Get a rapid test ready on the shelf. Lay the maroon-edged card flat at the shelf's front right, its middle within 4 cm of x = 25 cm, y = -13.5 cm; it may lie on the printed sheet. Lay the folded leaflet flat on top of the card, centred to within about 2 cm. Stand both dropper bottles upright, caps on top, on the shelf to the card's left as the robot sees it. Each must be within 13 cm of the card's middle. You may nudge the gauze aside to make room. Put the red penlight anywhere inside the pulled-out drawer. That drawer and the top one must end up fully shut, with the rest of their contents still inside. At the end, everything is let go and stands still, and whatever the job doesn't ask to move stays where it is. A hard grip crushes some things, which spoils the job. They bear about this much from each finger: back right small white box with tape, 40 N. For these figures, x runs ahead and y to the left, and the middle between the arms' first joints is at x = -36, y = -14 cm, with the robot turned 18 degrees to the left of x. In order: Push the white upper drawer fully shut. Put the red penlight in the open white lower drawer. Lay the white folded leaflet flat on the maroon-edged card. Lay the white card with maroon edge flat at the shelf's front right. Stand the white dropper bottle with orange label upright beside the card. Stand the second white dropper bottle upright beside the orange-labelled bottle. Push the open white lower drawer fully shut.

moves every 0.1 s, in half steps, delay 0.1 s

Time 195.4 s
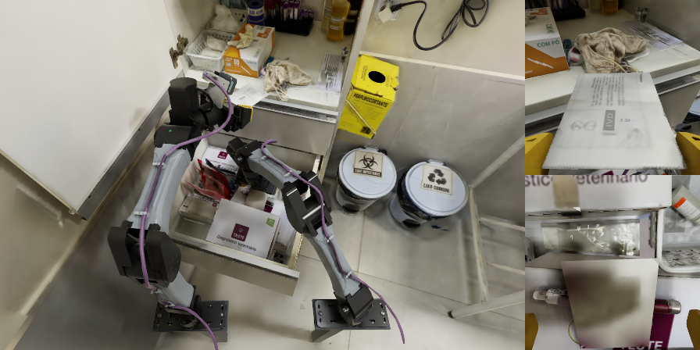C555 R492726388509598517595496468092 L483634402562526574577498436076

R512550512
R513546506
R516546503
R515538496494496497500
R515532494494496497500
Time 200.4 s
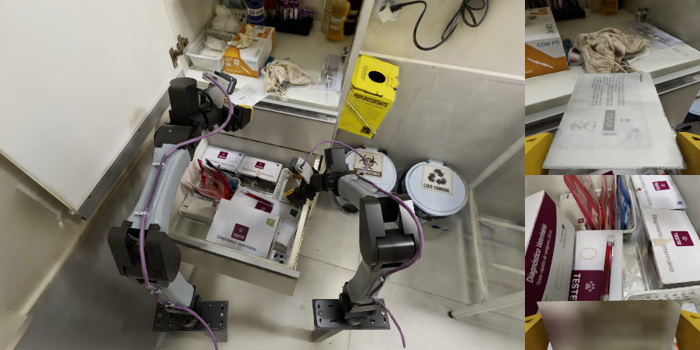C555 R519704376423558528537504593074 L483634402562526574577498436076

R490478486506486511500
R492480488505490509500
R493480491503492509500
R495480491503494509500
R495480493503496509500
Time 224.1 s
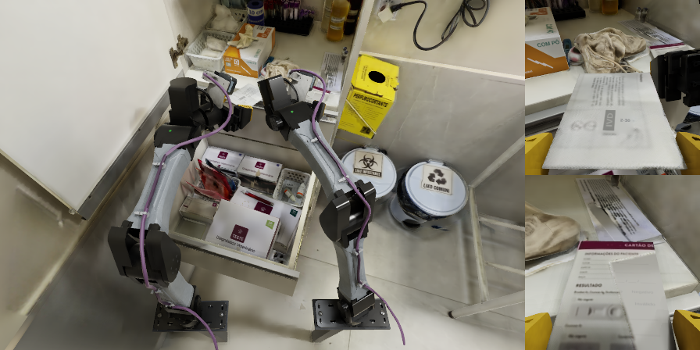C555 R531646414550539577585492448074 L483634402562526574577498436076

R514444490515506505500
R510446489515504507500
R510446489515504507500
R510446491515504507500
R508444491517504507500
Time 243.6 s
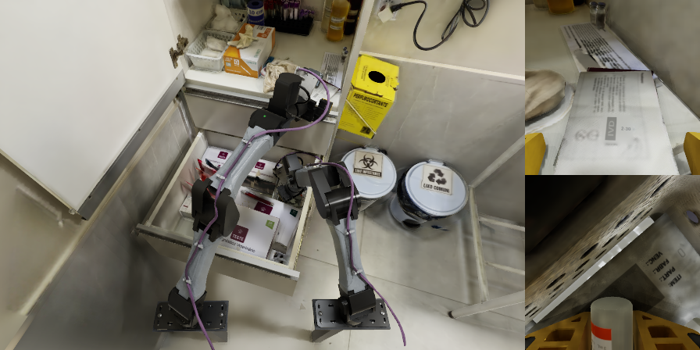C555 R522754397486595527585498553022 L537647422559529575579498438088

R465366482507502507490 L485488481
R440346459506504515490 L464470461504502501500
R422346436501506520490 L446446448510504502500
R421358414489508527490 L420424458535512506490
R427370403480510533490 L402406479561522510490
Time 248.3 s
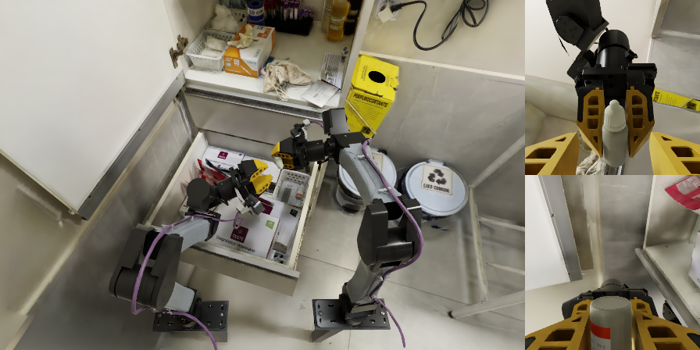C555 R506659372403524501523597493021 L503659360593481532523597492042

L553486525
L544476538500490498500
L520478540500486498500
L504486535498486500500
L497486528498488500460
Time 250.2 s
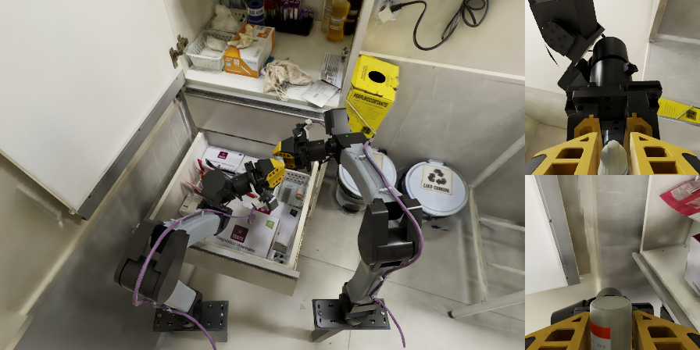C555 R507660373403525504525597493021 L513658362593482531522597491016

R495496493498496502522 L495494507500494498490
R495496493500496502518 L495494507
L499494494
R499498504 L502494486506506499490
R501498504 L502494486506508499490
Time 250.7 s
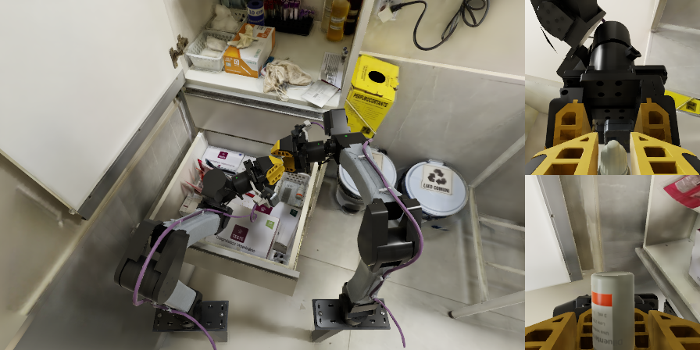C555 R506660372403523501523597492042 L512658365591482536523597489016

R501500504 L502494486506508499490
R501502504 L502494486506506499490
R518500503 L496496485504506499490
R536494502 L492500485502506500490
R550492502 L486506486
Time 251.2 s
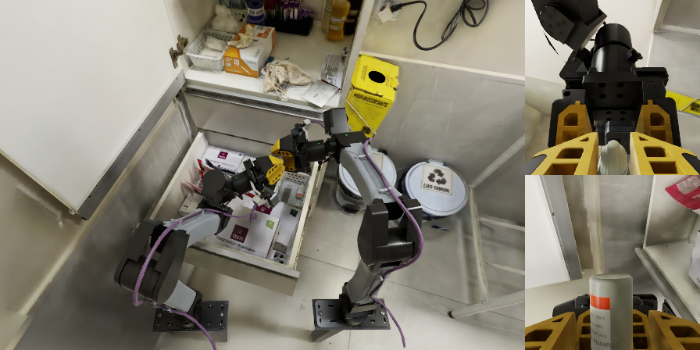C555 R507658372403524501524597495042 L512657364592481535523597492016

R562500502 L482508485
R547530508490504488494 L480494501491500494490
R529552509488504478494 L477476514484498489490
R517602521488508451486 L483436552467492478490
R516646535490514429488 L489400587455488468490
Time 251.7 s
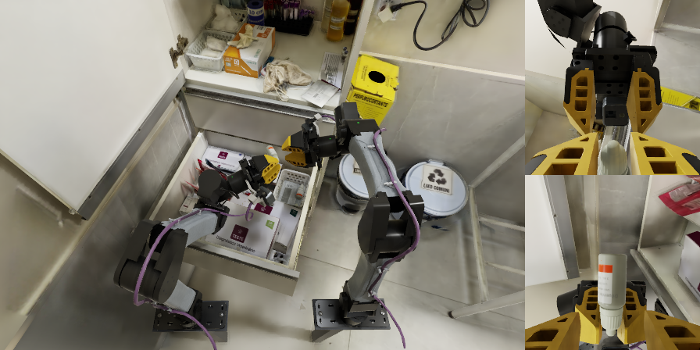C555 R514658374404528503528596497034 L509656366591480537525596489016

R515684541490516413485 L513386618444482460490
R517702543492518405490 L527410638430478458490
R525712545492522401488 L545450654412474457490
R535718546493526399493 L559476656404474457490
R545718548495528398488 L554486651398472452490
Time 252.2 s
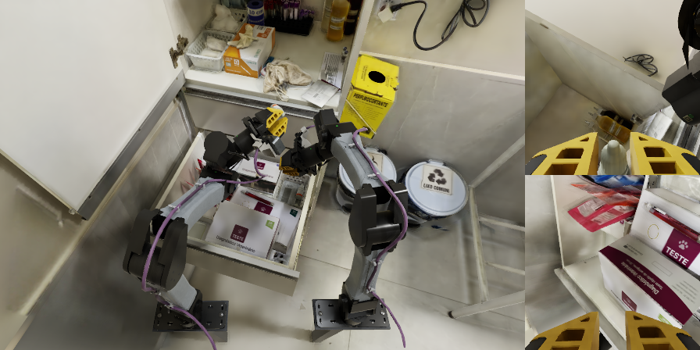C555 R513685378428569504569572493011 L514628386581468549549583473016

R551714549499528396492 L544492645397468450490
R559704546502530393500 L528506635395466448490
R566694544504530391500 L518520625393464448490
R579668538504532389500 L502534608395464448490
R587640537509530388500 L494546596397466448490
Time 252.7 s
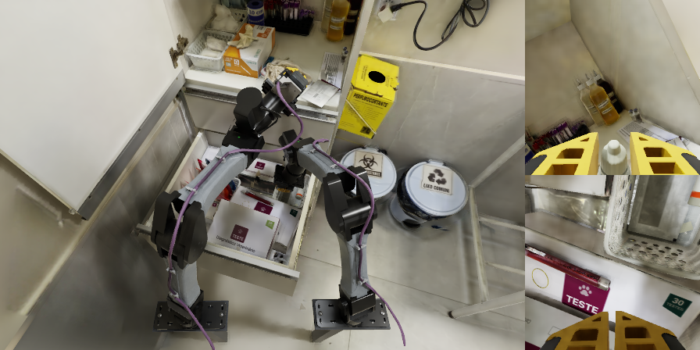C555 R514723382480598503597521486000 L523615409563475574576542450016

R599592537513528397500 L499568591412472459490
R609560528514526405500 L509582591428478470486
R599544517508522430500 L524606589446484485500
R581540512506518450500 L534618587458490495500
R500500500500500500500 L500500500500500500500
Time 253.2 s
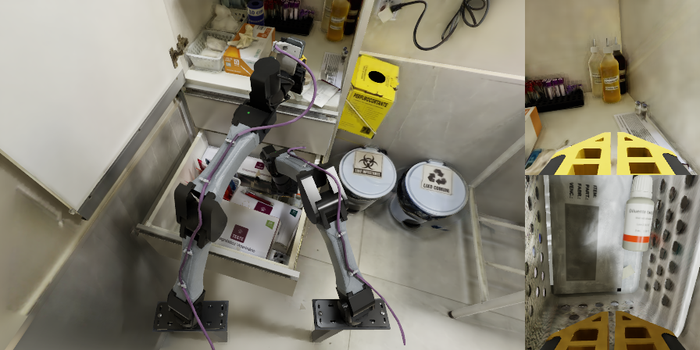C555 R523740388526596508595477478000 L524616425548490587587504452000

R500500500500500500500 L500500500500500500500
L492474487
R509494506505502495500 L494450487511500494500
R512494504505502493500 L496460487509500495500
R512494504503502492500 L496472489507500497500
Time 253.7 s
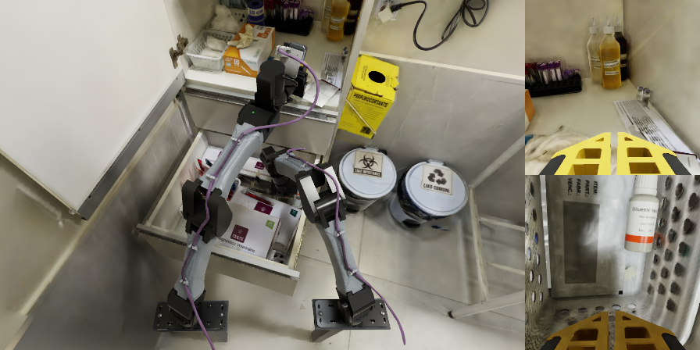C555 R522742388524597506595477479000 L526622428548495588588503452000

R513494504503502492500 L495472491507500497500
R512484504503502492500 L486472489504506490514
R510474500503502492500 L476474488501512484507
R503444496505500493514 L449478479495530467512
R499416492507498493506 L421484473490546452507
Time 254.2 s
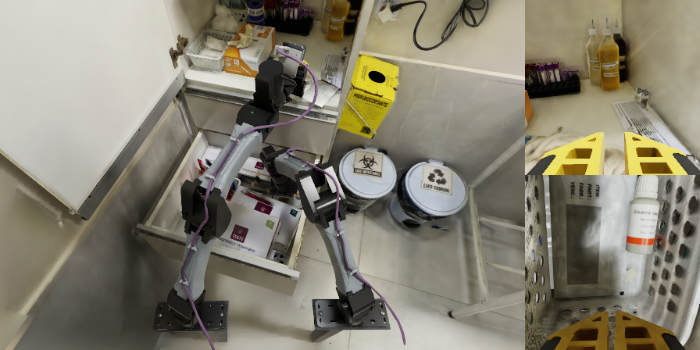C555 R522741389524597507595478479002 L524622428550494586587500450009

R485372483522488491507 L408480454488558439525
R473336477538478492500 L414468433489566433520
R477318466544472491514 L441456407491572432521
R486324463546470490511 L458446389493574434512
R506336477545472487516 L468436387495574436507
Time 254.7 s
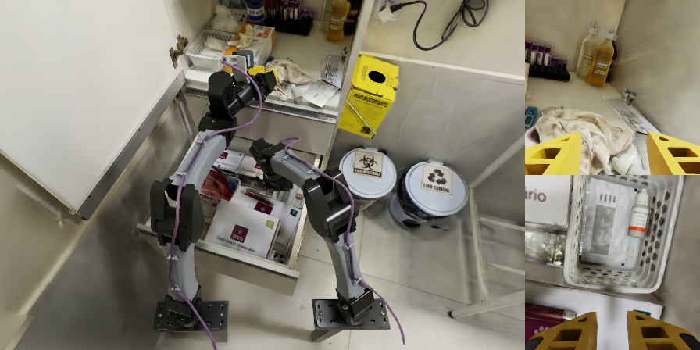C555 R514716383521595524598482488017 L502625424566483574566465433041

R523344484541476487511 L467430393494570440500
R536344500541476487515 L463432409493566446500
R545340510539476486510 L456440422490560450500
R554344527539476484505 L464452435489554458500
R559344546541474487500 L473476453486548465500
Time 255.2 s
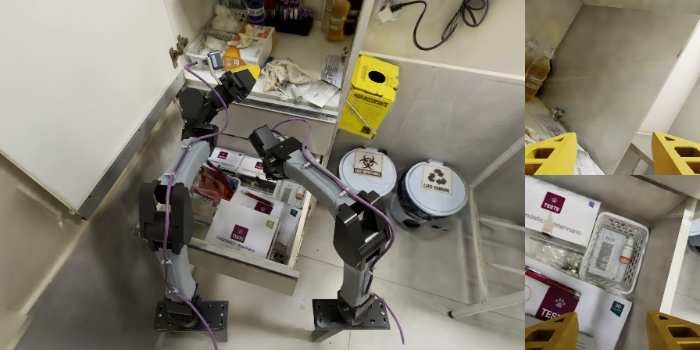C555 R514685380513585550598482503039 L493612409576457548522448418045

R563342573545474487500 L484502475482538475500
R566338590550472490500 L488520496481528483500
R555340607554468495500 L494532513481518491500
R542344613555464497500 L497534520483512495500
R529358606553464499500 L500536524484508499500
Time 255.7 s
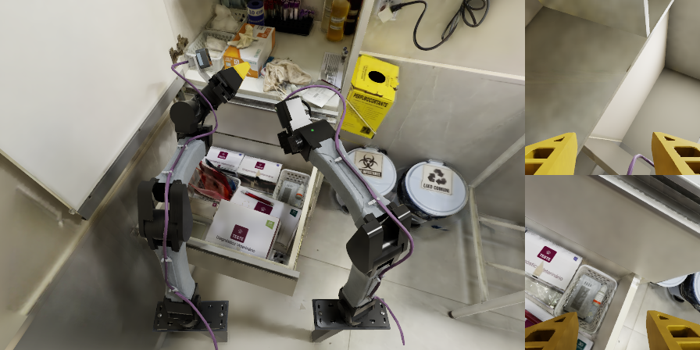C555 R524662391508573567596476515040 L490605401577446534500446416045

R517378602549466500500 L499536528484504499500
R507412588539472498500 L499536530484502501500
R502440582531476499500 L499536532484502501500
R499464565522484500500 L499534530486502502500
R502468551520488501500 L500526522488502502500
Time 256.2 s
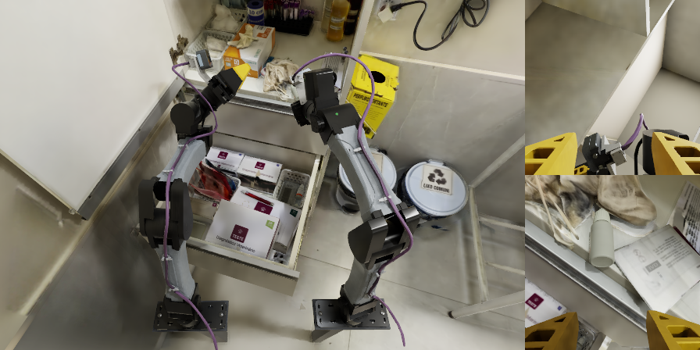C555 R530642406495556583592470526040 L490606402577446533497444417045

R502472539518494503500 L502512512492500501500
R505472533515498505500
R505476531513500504500
R507480530513502504500 L500496498
R509486528512502504500 L501494496
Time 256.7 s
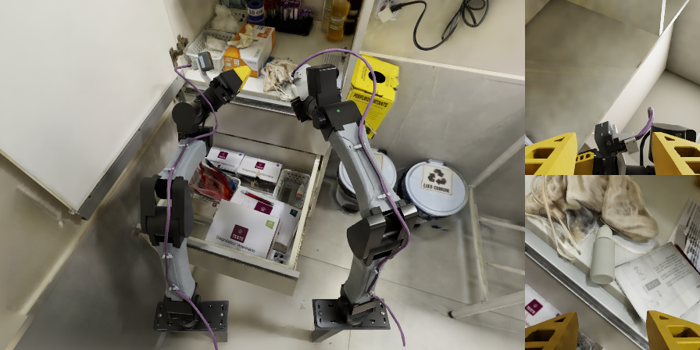C555 R529640409490553584590469530040 L490611405578449536497439421045

R509486528512504504500 L501494496
R508488526510502504500 L501492494
R503490519508502503500 L501492494
R500488510508500503500 L499492494
R499486504506500503500 L499492494
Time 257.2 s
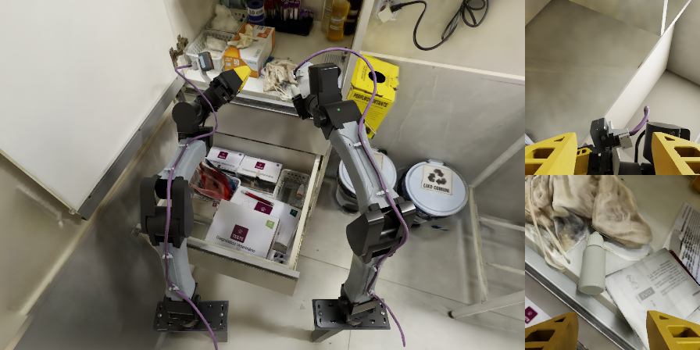C555 R530640412491551585591469529040 L490611405578449536497439421045

R500490500 L499494496
R501496496 L499494496
R501496496 L499494496
R501498496 L499494496
R501498496 L499494496
R501498496 L499494496
R501498496 L499494496
R501498496 L499494496
R501498496 L499494496
R501498496 L499494496
R501498496 L499494496
L499496496
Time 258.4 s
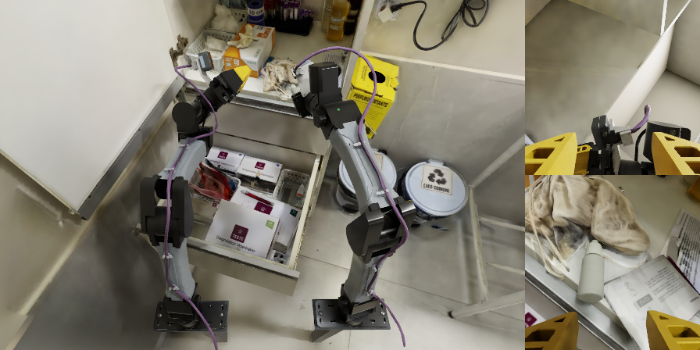C555 R530639413490549587591469528040 L490611405578449536497439421045

R501498496
hold
hold
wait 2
R490506509498502498500
R478512521499502496500
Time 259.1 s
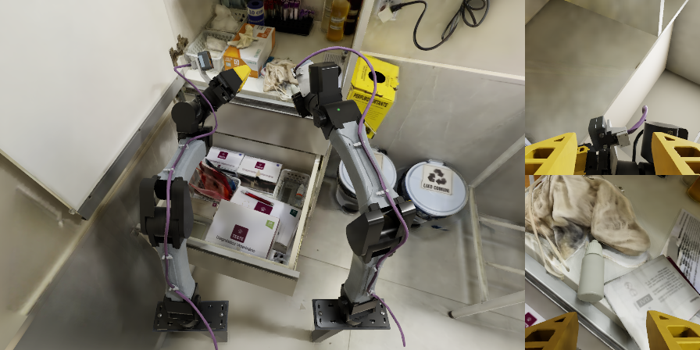C555 R530639413490549587591469528040 L490610405578449536497440420045

R468522533497504493494
R462548546493506491494
R466572547488504490495
R477578541488504490500
R492566533489506492500
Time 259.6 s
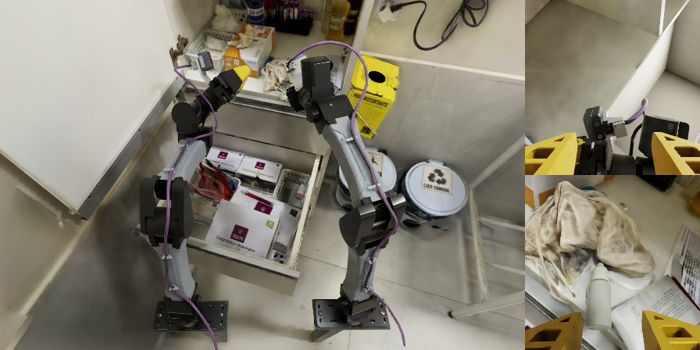C555 R526638418490547588591467527033 L490610405578449536497439421045

R497552528493506495500
R498548526495504495500
R500550524497504495500
R498546524497504495500
R496548522497504495500
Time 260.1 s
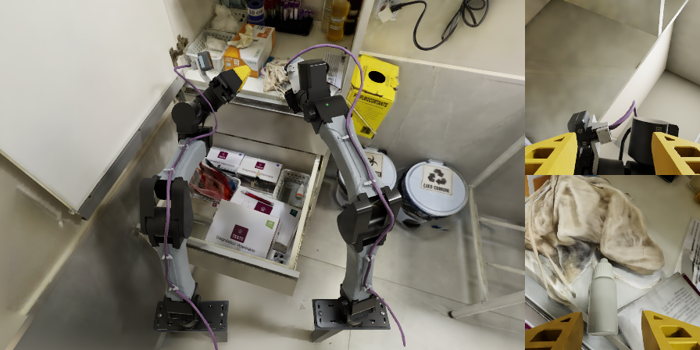C555 R525641419491548587590467528033 L490610405578449536497440420045

R495542519497504495500
R495542519497504495500
R497540518497504495500
R499542518495504495500
R499538516495504495500
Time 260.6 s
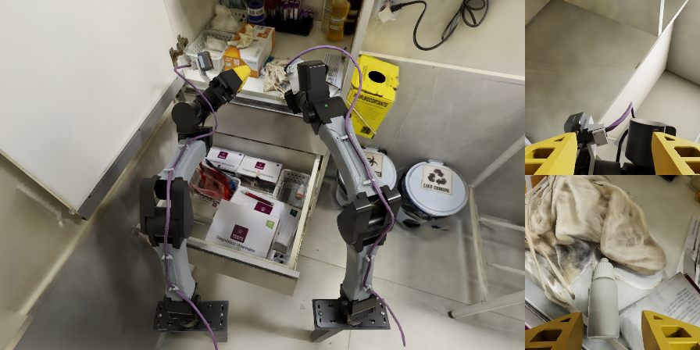C555 R526643420492548587590467527033 L490610405578449536497440420045

R500530514
R499518508
R498506502
hold
R496498499
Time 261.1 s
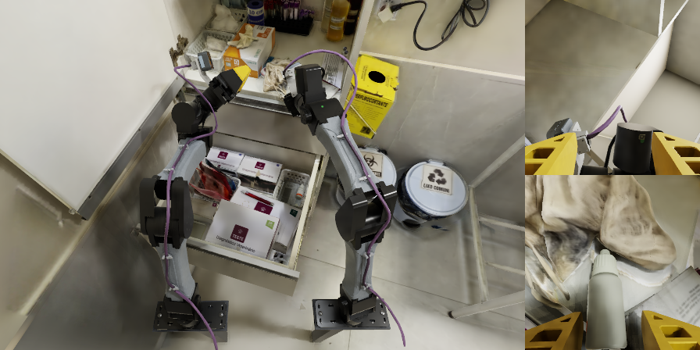C555 R526647422494550586590466526033 L490610405578449536497440420045

R496498497
R496498497
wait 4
R494500497500498500494
R492500497500498500494
R494500497500498500491
R496500497500500500494
hold
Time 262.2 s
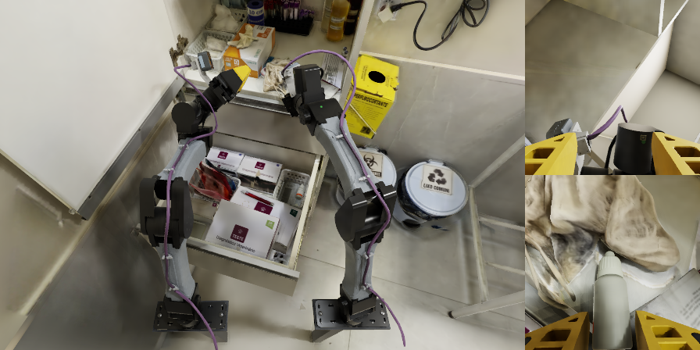C555 R525647422494550586590466526024 L490610405578449536497440420045

hold
hold
hold
R502500500500500500477
R502500500500500500477
R500500500500500500479
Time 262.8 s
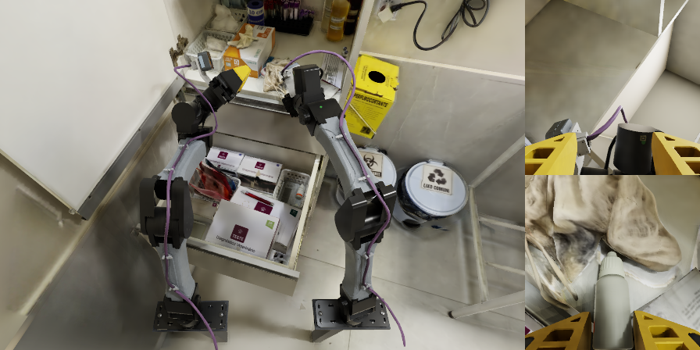C555 R525647422494550586590466526022 L490610405578449536497440420045

R500498500500500500479
R500500500500500500479
R500498500
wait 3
R501490496
R501484492
R505466483
R507448473
R502432462500494510490
R498426453499488518490
R485444445495470540490
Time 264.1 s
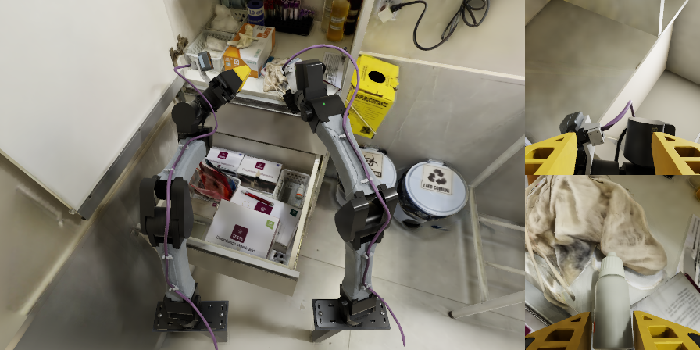C555 R525643420494549587590466526022 L490610405578449536497440420045

R474448437494456562490
R469444430493446578490
R467430434498444587490
R451418439501438591490
R441412439502434594490
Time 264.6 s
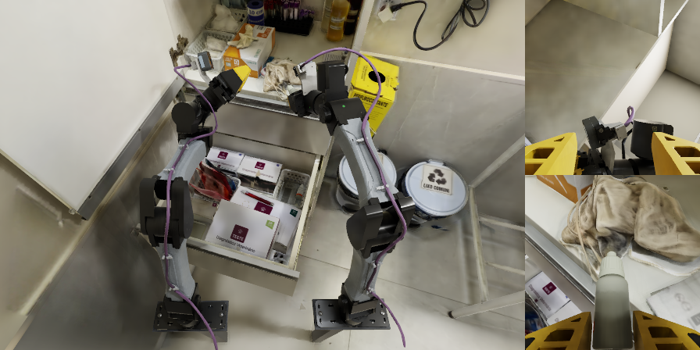C555 R523641412459548577589501547022 L490610405578449536497440420045

R441404439505434592490
R447398438505436588490
R455390440509440581490
R463382441512446573490
R471382446514450563490
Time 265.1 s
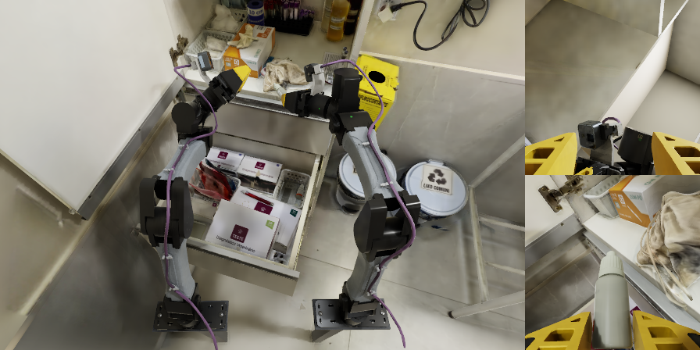C555 R514636409420519557559545567022 L490610405578449536497440420045

R476386451513454555490
R478390462510458550490
R477410478505460545490
R463426492499462542490
R452422496497464540490
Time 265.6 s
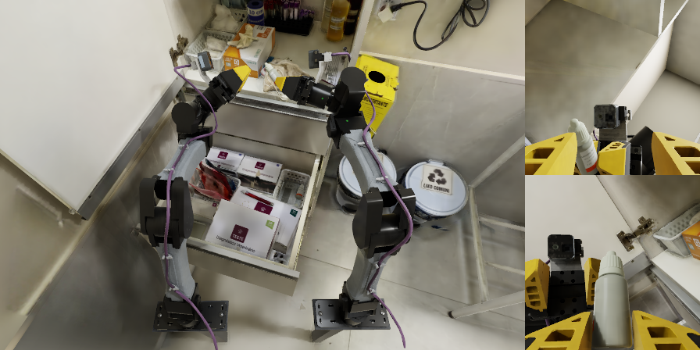C555 R509620405409487539525557578021 L490610405578449536497440420045

R452424482501470531490
R458430471504476523490
R480450474504486515490
R496468487503492509490
R502484498
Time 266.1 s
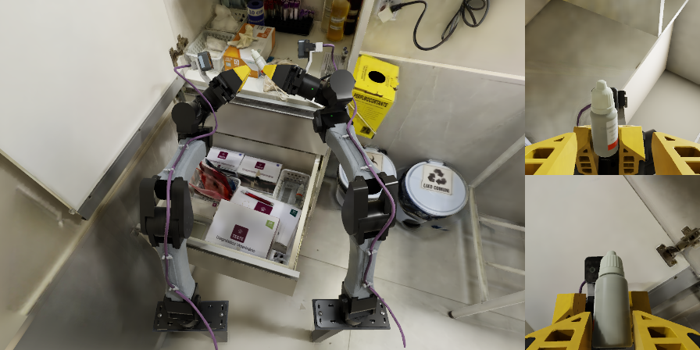C555 R500611404408472525504560580022 L490610405578449536497440420045

R502492502
R501494504
R501494504
R501496504
hold
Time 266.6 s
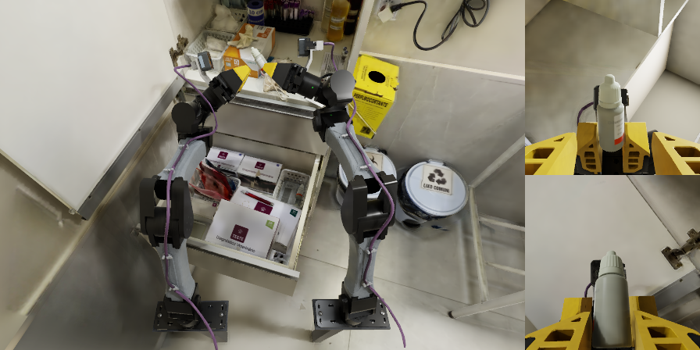C555 R500609404408470524502559580022 L490610405578449536497440420045

hold
hold
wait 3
L512488510499504504496
L525478522501506508500
L534470528501508508495
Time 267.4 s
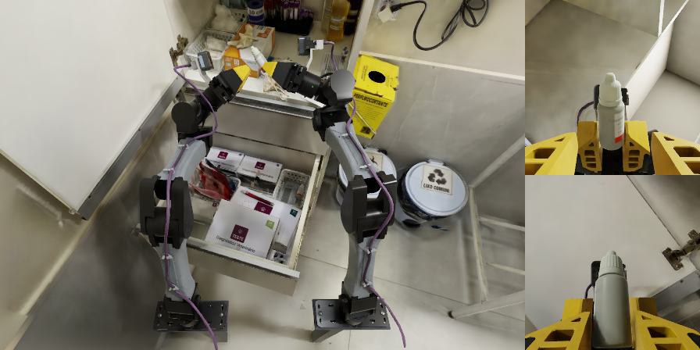C555 R500609404408470524502559580022 L490608405578448536497440420043

L543486536496508510500
L548514539488508510500
L548526542484506510500
R496504497 L538530537484506510500
R491504492 L531532532487506508500
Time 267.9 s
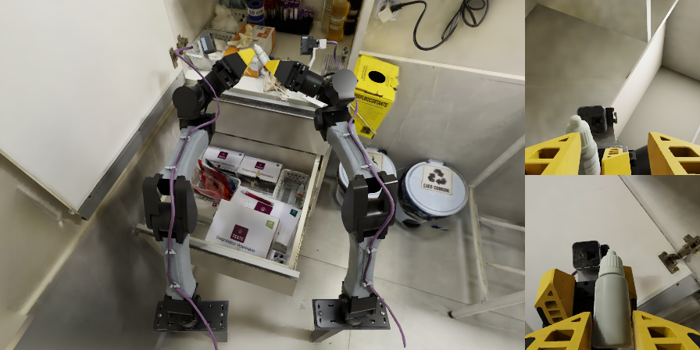C555 R502609406409469527503560580022 L493599406579447532497445417040

R489506490 L526534527487506508488
R488506488501494496490 L526534525489506506488
R489506490501494496490 L527532521491506507493
R489504490 L526528516491506507500
R489504490 L526526515491506505500
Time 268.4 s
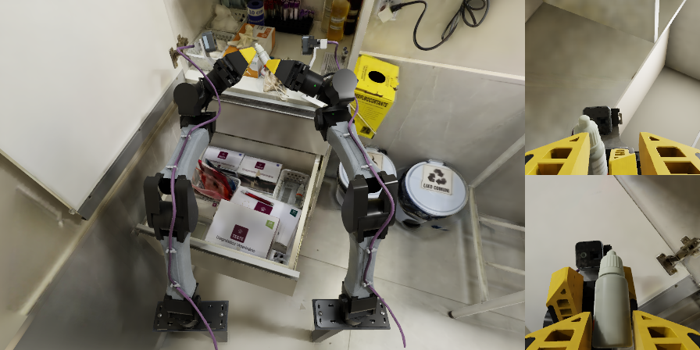C555 R503609406409469528504560580022 L494600408579449534498443418028

R488504488503494496490 L522526512491506505500
R488502486503494496490 L523524510493506505493
R488502486503494496490 L523524510493506505493
R488502486503494496490 L523522508493506505500
R488502486503494496490 L522520504493508505500
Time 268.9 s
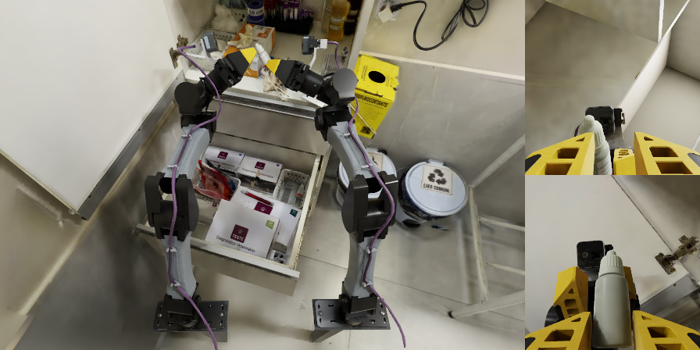C555 R503609406409469528504561579022 L494601409579449534499443418021

R488502486503494496490 L522520504493508505500
R488502486503494496490 L522520504493508505500
R488502486503494496490 L522520504493508505478
R488500486505494497490 L522518504493506503478
R490500488 L521512497497508504494
R490498486504496499490 L522504490499508504500
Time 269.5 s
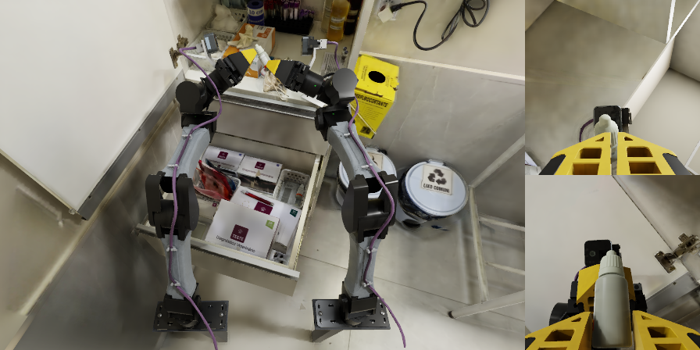C555 R503609406409470528504562579021 L494603411579450536499440420000

R490498486504496499490 L522504490499508504500
R490498486504496499490 L520504489499508504500
R490498486504496499490 L520504489501508504500
R490498488 L520504487501508504500
R490498486504496499490 L520504487501508504500
R490498488 L520504489501508504500
R490498488504496499490 L520504489501508504500
R490498486504496499490 L520504489501508504500
R490498486504496499490 L520504489501508504500
R490498486504496499490 L520504489501508504500
R490498486504496499490 L513510484501508504520
R490498486504496499490 L503514480501508504520
R490498486504496499490 L503516482499508504535
R489496484506496499490 L504520490493506503522
R489492480508496499490 L505522497489506502511
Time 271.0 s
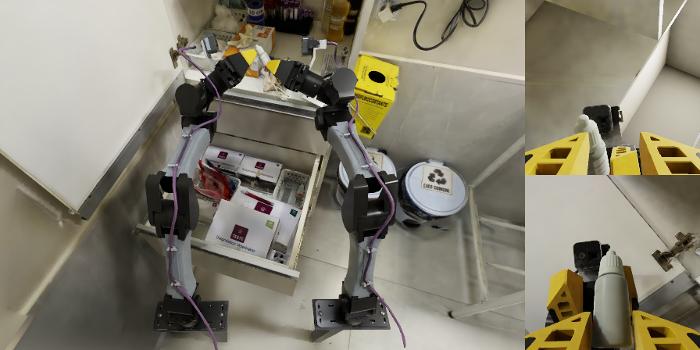C555 R503611408409471529504564577021 L494602409579449533499444417034

R488488476512494500490 L504520501488504502500
R488486476512494500490 L502518498488504502500
R488486476512494500490 L502518498488504502500
R490486476512496500490 L502514498489504502500
R490486478512496500490 L503508496491504503500
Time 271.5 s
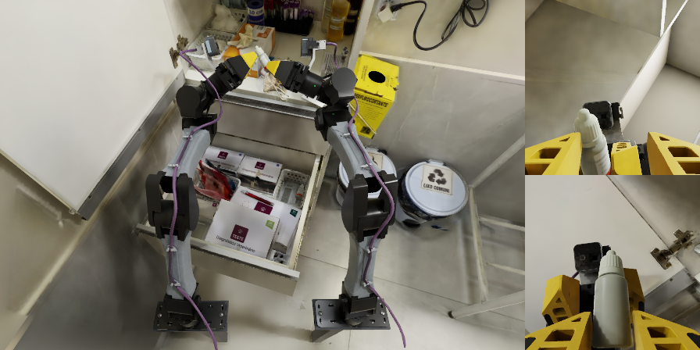C555 R502611407408472527503563577021 L495605410580451533498442419039

R501488492506502501490 L502494490497506504500
R525486510503510505490 L492482488505504505500
R528486515503512505490 L494482489507506509500
R524486512503512505490 L496480489506506511500
R520490514499510504490 L495482491506506511500
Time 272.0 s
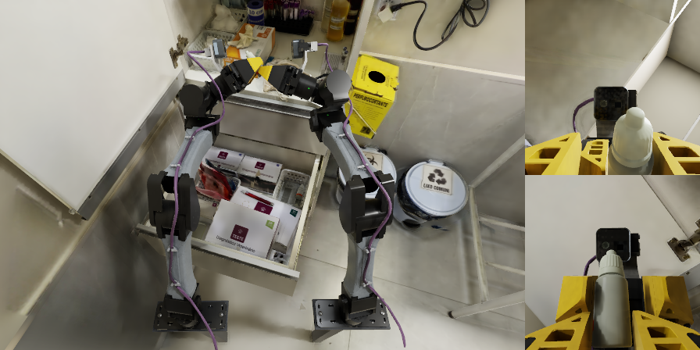C555 R498611403406472520499559580021 L498608409584456531496438422039

R516492513497510504490 L495488493508508512500
R514494513495508503490 L499486496509506510500
R511496510495506503490 L502488502509504508500
R509500510493506503490 L505490507508500503500
R506504511493504503490 L509492510508500501500
